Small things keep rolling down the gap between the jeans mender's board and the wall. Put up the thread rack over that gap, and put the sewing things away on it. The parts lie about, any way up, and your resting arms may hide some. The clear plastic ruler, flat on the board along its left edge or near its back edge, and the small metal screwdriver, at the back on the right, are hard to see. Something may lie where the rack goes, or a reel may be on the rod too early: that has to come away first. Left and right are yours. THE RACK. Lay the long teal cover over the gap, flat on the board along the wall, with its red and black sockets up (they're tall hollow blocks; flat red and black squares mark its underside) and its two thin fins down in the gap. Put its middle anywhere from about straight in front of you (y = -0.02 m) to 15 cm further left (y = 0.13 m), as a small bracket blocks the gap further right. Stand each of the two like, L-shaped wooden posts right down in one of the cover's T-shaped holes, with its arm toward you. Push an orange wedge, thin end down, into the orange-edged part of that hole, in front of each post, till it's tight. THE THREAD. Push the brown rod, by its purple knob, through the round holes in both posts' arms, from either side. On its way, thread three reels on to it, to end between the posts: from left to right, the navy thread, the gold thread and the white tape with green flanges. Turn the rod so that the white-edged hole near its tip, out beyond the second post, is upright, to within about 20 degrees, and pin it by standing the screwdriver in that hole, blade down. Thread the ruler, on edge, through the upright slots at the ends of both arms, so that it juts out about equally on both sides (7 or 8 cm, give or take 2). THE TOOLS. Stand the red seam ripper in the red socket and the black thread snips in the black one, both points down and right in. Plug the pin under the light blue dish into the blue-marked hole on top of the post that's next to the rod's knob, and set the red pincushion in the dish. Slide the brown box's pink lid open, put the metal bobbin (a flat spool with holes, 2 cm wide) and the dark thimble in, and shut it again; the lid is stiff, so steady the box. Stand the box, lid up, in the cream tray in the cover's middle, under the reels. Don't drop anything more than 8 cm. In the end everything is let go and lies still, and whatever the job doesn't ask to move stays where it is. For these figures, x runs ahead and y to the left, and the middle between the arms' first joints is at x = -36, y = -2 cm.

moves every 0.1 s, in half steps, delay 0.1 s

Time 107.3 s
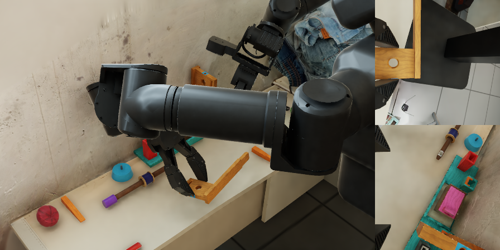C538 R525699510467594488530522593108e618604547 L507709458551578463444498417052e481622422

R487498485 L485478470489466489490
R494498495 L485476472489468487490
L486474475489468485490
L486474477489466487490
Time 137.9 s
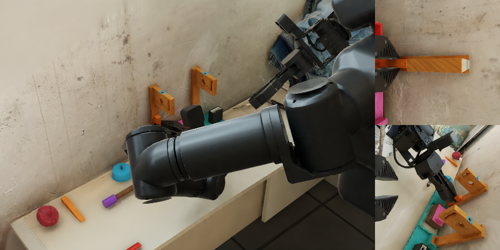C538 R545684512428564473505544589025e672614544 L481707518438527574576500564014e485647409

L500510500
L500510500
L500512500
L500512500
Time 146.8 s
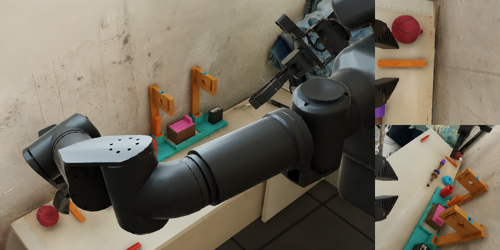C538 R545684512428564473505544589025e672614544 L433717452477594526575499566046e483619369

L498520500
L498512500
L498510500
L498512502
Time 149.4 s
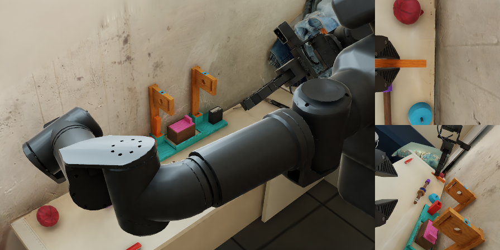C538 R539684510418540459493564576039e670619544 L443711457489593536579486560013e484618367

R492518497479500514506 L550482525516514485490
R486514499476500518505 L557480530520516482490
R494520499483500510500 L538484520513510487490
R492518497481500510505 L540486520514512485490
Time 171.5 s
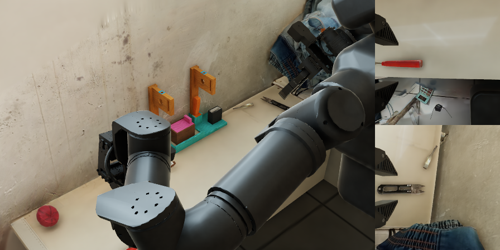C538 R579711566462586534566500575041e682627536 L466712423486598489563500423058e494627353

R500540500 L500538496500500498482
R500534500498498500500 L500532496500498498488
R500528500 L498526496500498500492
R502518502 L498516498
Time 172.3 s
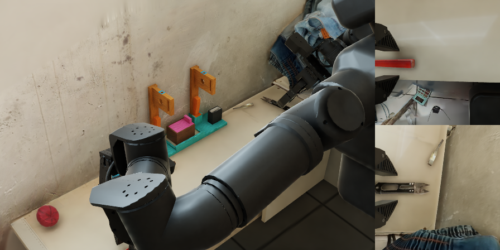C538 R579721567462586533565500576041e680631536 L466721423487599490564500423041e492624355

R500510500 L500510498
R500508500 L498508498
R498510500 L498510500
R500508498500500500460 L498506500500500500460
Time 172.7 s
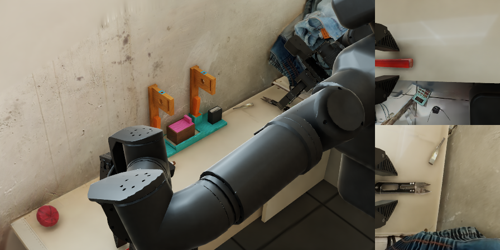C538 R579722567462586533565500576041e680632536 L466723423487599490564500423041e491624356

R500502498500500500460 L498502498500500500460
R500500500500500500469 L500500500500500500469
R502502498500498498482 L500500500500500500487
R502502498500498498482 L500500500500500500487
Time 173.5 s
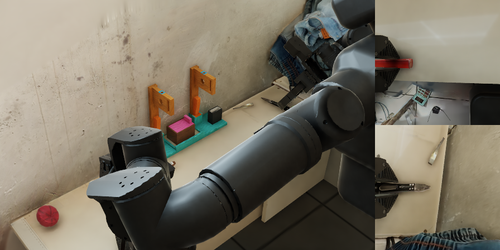C538 R578723567461586533566500576020e680633536 L466724422487599489564500423014e491623356

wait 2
R500482498 L500480502
R498464498 L500462504
R490448499501492492490 L505444527512494499490
R482440502503486486490 L508432543522486500490
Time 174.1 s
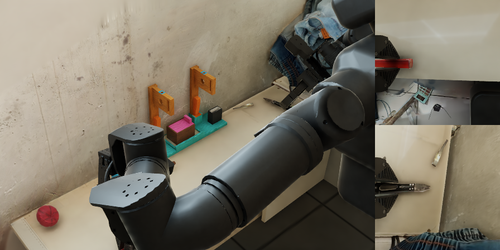C538 R581720565466589531563498577020e678632537 L467718423489599490566500425014e493626354

R466446503504480482490 L508444557530480499490
R464456500504476478490 L508460565532480499490
R458464498504474480490 L508470563532478499490
R458470494504472480490 L510472561534478499490
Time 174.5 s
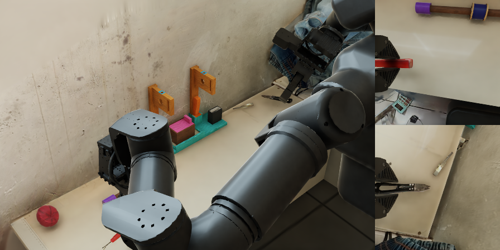C538 R578713563475593528550488586020e670634541 L468710433489599508575513435014e498631350

R461476492504472480490 L513476556532478497490e531552487
R461476492504470480490 L511474553532478497490
R464476494502470480490 L511474555534478497490
R464476494504470482490 L511476553534478497490
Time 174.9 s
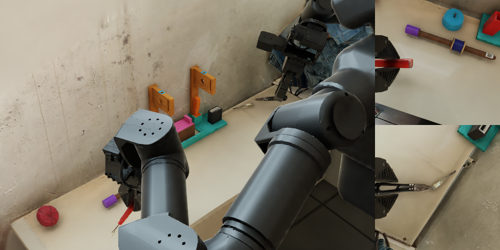C538 R572710560487596524524479595019e652635545 L470705445487594531586526456014e505642348

R464478494504468482490 L511476551532478497490
R467480491504466482490e430462513 L511476549532478497490
R467478493506468484490e440444516 L511476549534478497490
R470476497508466485490 L511478547534478497490
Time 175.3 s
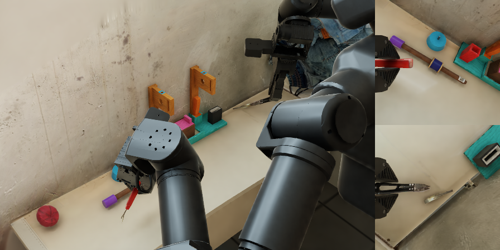C538 R567708557495597524498476597019e638629548 L472701455482585550592532478014e515655349

R470478497507464487490 L511476547532478497490
R470476495507464489490 L511476547532478497490
R471476493509462489490 L511476549534480497490
R471476493509462489490e460440498 L513476550534480497490
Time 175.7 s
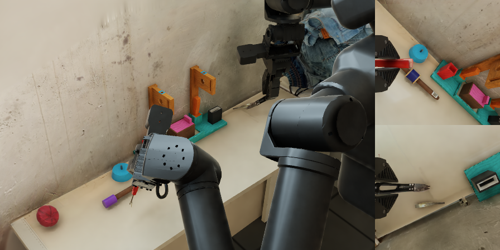C538 R563706556499597526472475593019e629618549 L473697464474572565594533501014e528668353

R471478489509462489490 L513474550532478497490
R471478491511462491490 L513474550533478495490
R471482489509462493490 L511474549534478497490
R473482489509460493490e471420487 L511474549534478497490
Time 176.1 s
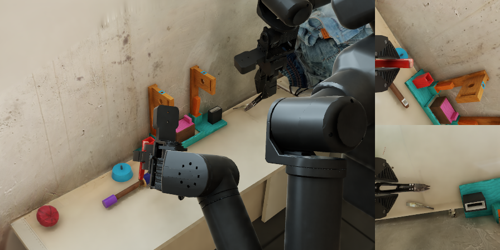C538 R559703554499595531446474580019e622607548 L475692474463555574593528525014e544677361

R475480491511460493490e470418483 L513476550532480497490
R476478498515462491490 L513476552532480497490e561516532
R475480493515462493490 L513478552533478495490e550510527
R473482487513462495490 L515480552533478495490
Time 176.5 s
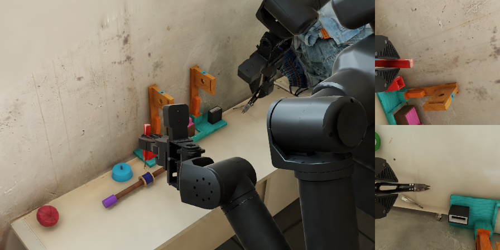C538 R555701552496593537428472563019e618595545 L476687482452539579588520543014e557682368

R475482487513462495490 L516478558533480495490
R475484487515462495490 L516478562531480495490e531508535
R477484488515464495490 L505484569528482497490e500512536
R477484488515464495490 L496492576526486499490
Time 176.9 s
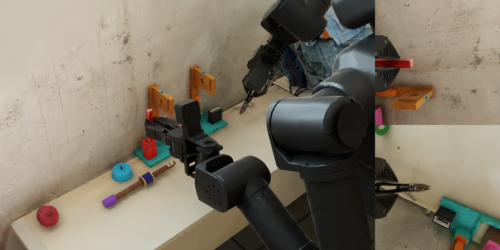C538 R550698550488589544412471536019e613587542 L478682495439521576579505561014e566684376

R485488492510478497490 L495500550516492498490
R485488490510478497490 L490506535e461510510
R477486488514468497490 L479508530e440510502
R476484483519464496490 L488504523
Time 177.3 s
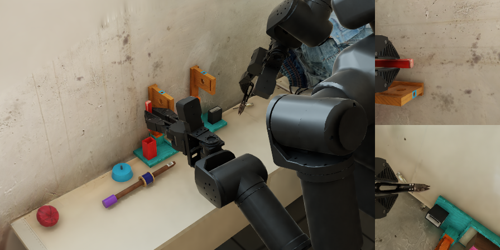C538 R547697549483586548406470519019e610583538 L476684503436517575576499565014e563686381

R477486486520464496490 L497498510
R476486483520464496490 L500496502e464498480
R478486484520466496490 L500496502e452496475
R476484483522466496490e472494477 L500494504
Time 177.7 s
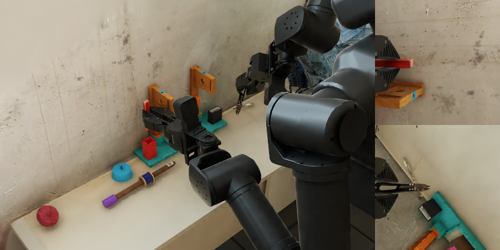C538 R542694546471578555405473488019e603578532 L475684505436517575576500565014e556686379

R475484485524468496490e472500479 L502496502
R480490482522470496490 Le456494477
R478492480525470494490 Le444490472
R476486483527470495490
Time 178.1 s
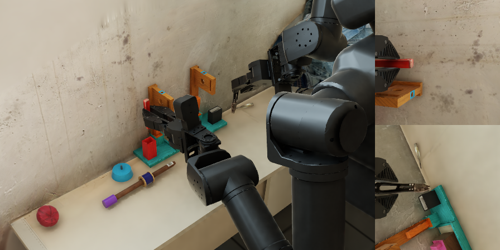C538 R537691544460569561409480463019e597578527 L475684505436516576577500564014e552686377

R474484481526470497490e470514479
R472484483528472497490e487534509
R478496484527474495490 Le460492482
R478504498523480494490 Le460490482
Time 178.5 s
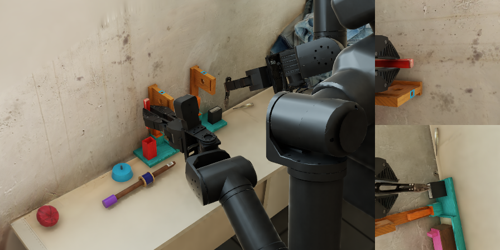C538 R531687540448557564419491442019e592581524 L475684505436516575576499565014e548685376

R477506510519486496490
R477504510514490497490
R485504505508494499490
R487504505
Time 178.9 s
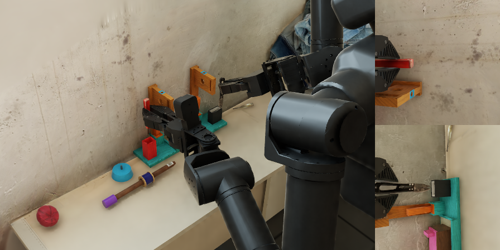C538 R527688542444551566423499436019e591586527 L475684505437516576577499564014e545684374

R487506505e518516524 Le477494492
R485504507e525520531 Le477494492
R487504511
R485502507
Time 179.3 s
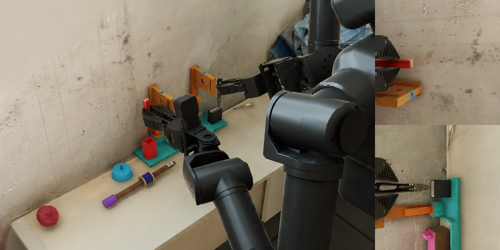C538 R526690544445551566423500436019e594589530 L475684505437516576577500564014e543684373

R485502505
R492500501e516512518
R494498499e516510518
R496498500
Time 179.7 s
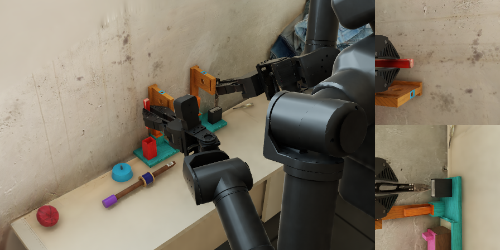C538 R525690545445551566423500436019e595591532 L475684505437516576577499564014e542684373

R494496497
R494496497
R494496497
R496496498
hold
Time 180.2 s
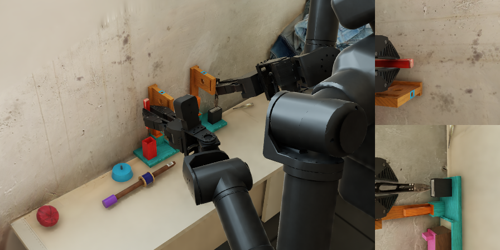C538 R524690545444551566424500435019e596591533 L475684505437516576577499564014e542684373

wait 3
R498500504 L500502500502498502490
R495500506504498500490 L498502502504498504490
R497500506 L500508502
R500504502e522520522 L500508500
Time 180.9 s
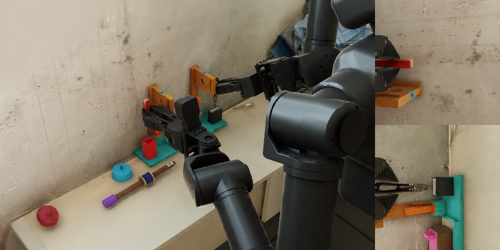C538 R523690545443550566424500435019e596591533 L475684505436514575576500565014e542684373

R502504502e531526529 L502506500
R504508504 L502506500
R502506500 L502512500
R500504500 L502516500e494498495
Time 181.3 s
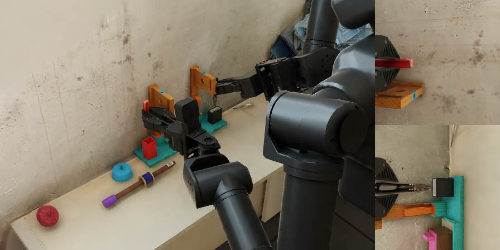C538 R523690545443549566424500435019e600595537 L474685505435514575576500565014e542684373

R500510500e520524518 L502520500e494498495
R500516500e522534522 L502522500
R504524502 L502524500
R502522500 L502526500
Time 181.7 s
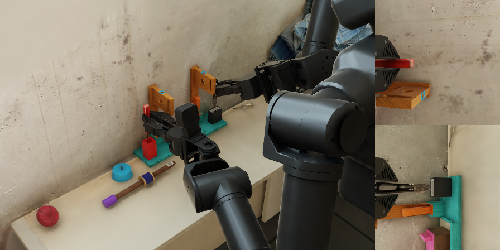C538 R523693546443549566424501435019e602599539 L475690505435514575576500565014e542683373

R502524500 L502528500
R502528500e511536511 L502528500
R502530498e515540514 L502528500
R504530502 L502528500
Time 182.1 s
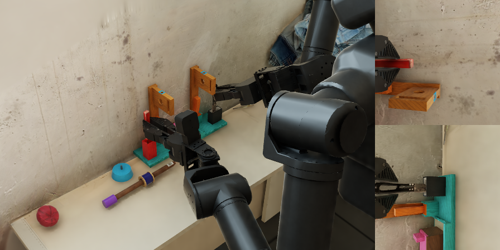C538 R523697546443549566424501435019e602604540 L475695505435514575576500565014e543684373

R502518500 L502518500
R502514500 L502520500
R500516498e511524507 L502526500
R500518498e515528510 L504530498e492498499
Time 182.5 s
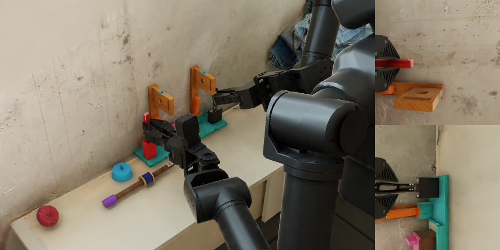C538 R523700545443549566425501434019e603608540 L474695505435511575576499565014e543684374

R504518500 L504534498e492498497
R502516500 L502528498
R504520500 L502514500
R506518499 L502508500
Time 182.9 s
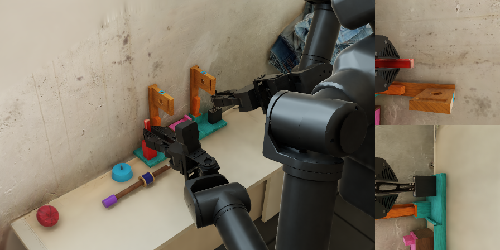C538 R523702546443549566424500435019e605611541 L475701505435514575576500565014e542684374

R504510498e508510503
R502504498e508508505
R502504498
R502504498
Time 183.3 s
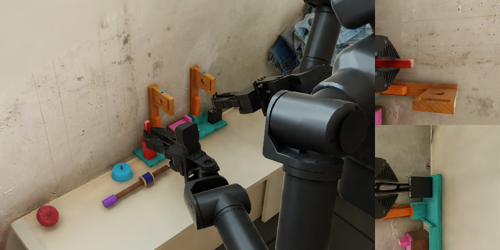C538 R523703546443549566424500435019e605613542 L475702505435514575576500565014e542684374

R502504498
R502504498
hold
hold
hold
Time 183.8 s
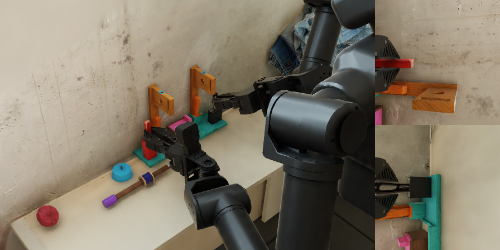C538 R523703546443549566424500435019e605613542 L475702505436514575576500565014e542684374

hold
R500500500500500500514 L500500500500500500514
R500500500500500500514 L500500500500500500514
R500500500500500500512 L500500500500500500511
R500498500500500500505 L500500500500500500505
hold
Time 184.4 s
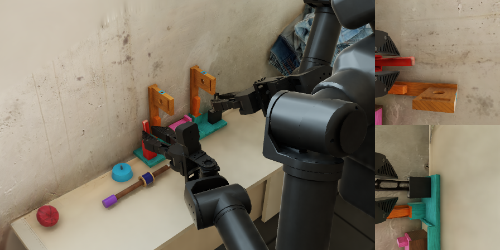C538 R523704546443549566424500435031e605613542 L475702505436514575576500565026e543684373

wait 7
R511494489 L511494487
R521488474 L523486472
R532484459 L534480457
R539480450 L539476448
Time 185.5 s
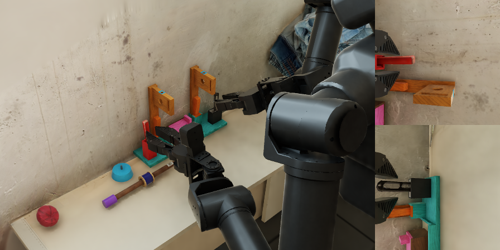C538 R528701541444549567424500435031e606612542 L479699501436514575576499565026e544682369

R526488464e510504505 L528484465
R519484472494502501500e519504510 L510488461496506502500
R525474470490506503500 L499486448491514505500
R515470469479508508511 L481494448485524507510
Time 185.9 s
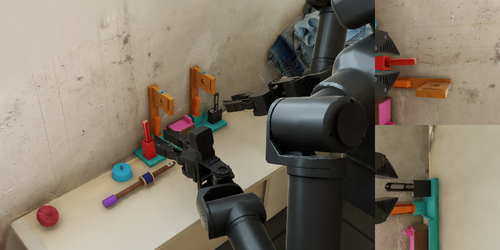C538 R533698535445551566423499436031e607612543 L483697493438515577578501562026e544677360

R506470482471514511511 L466502458481530508510
R501470492469518513515 L458502462479530510512
R499470490468516515510 L461502464479530508507e441446464
R499474492466516515511 L463502468481532508508e446448473
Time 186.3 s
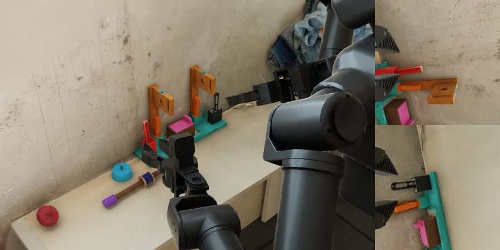C538 R534691532446560560418479447047e615611546 L478697485459524588591513539038e531664348

R501478492467516513508 L463506468481532510506
R499476492469518513510 L463506468479530510508
R499478492469518513507 L465504470479530508506
R497480490467516513510 L465502472481530510508
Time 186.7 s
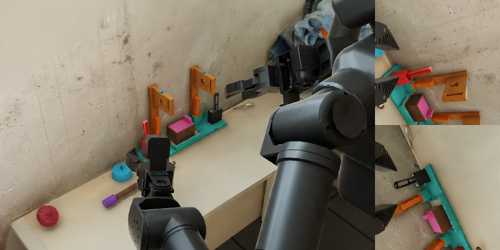C538 R534687530448568551415461465058e623613548 L472699479480535591597522513047e519654345

R499480488467516513507 L463504472481532510506
R497480486466516515510 L465504472479532508508
R498484484466518515507 L463502472481530508505
R498490482467518513509 L464498474483530508507
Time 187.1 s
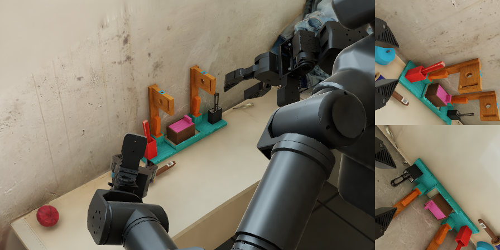C538 R534684528447573542416449483066e630617550 L468700474497546589596526489054e509646347

R496494476469516513507 L462502474481530510505
R498498476469516513509 L464502474481532510500
R498502476467516513507 L464504474481532508500
R498502478467518513505 L461504472481532508500
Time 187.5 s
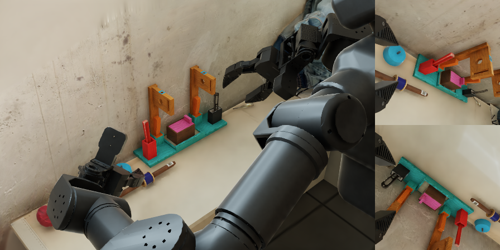C538 R533682523443577529421439508077e635626549 L462701467517560578587528460059e498638354

R498502476467518513500 L461502472481532508500e469512547
R499504474467516511500 L457502472481530508500
R499504474467516511500 L456496477483530508500
R499502474467516513500 L456504481487526509500
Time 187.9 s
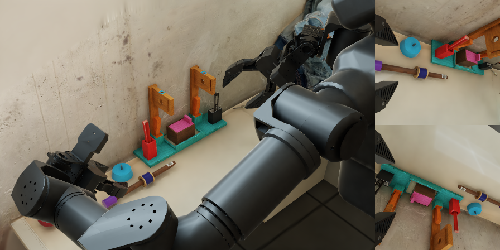C538 R532682518439577519429437532079e639637546 L455703459532572561572524435059e492641364

R500504476471514511500e523566470 L461510488491522507500
R502504484479512506500 L473514491492514503500
R500504482481510506500 L484512502
R496502480481508508500 L493516507
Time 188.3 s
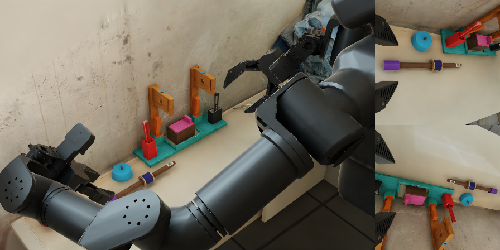C538 R532682515436576511437439548079e643647541 L450706457536577553564522426059e489647375

R500504480481508506500 L501520506
R500504484485508505500 L501514506
R499502490492504503500 L498506504
R499502488490504503500
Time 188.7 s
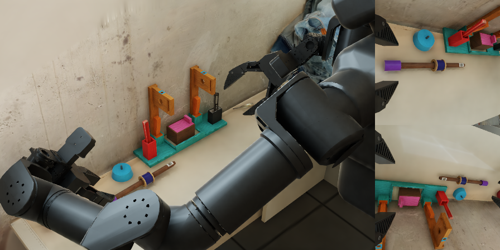C538 R532683512433574507441442556079e644653537 L450710458536577553564521426059e489649377

R499502486488506503500e503536474
R498502482485506505500e501540468
R498506482485506505500
R501504490492504501500
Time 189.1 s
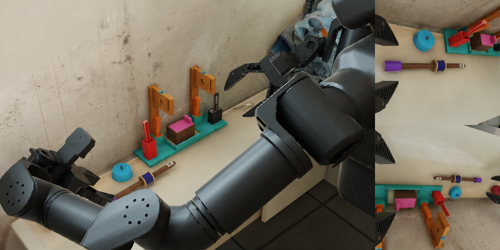C538 R531682509431572504446445563079e645658534 L450710458536577553564521426059e489649377

R501502494
hold
hold
hold
L504516504502502500490
